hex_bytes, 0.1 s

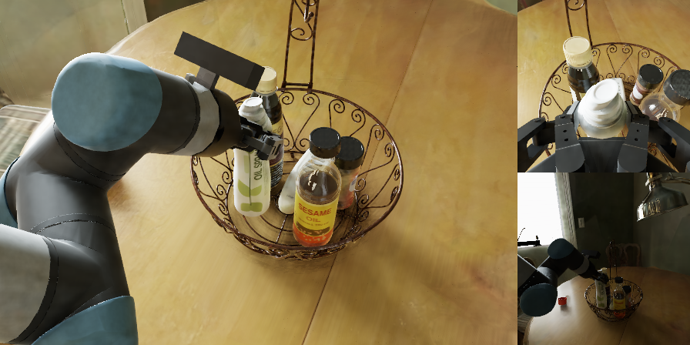R -9 479 475, 40 71 58, 82 0 -57, 49. Camera 675, 0 76 65, 100 0 0

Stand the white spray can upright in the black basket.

7D37F982B800800800E4B
